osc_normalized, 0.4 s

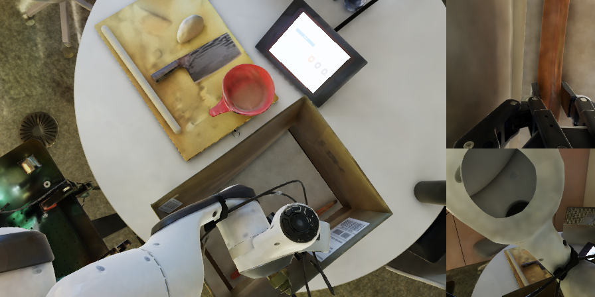R 650 -309 102, 0 -30 -96, -7 95 -29, 27. Camera 555 -66 933, 11 7 -99, 85 -53 5

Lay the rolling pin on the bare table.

[-0.018, 0.208, 0.471, 0.000, 0.000, 0.000, 1.00]
